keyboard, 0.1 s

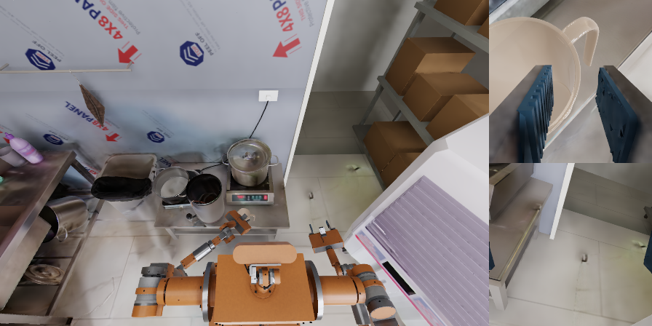R 425 1198 481, -1 39 92, 95 -28 13, 88. L -4 1345 585, 44 75 49, 68 8 -73, 25. Camera 1488, -1 78 62, 100 1 0

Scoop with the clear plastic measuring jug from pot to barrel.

L> a1 r4 s1 i1 q3 l1
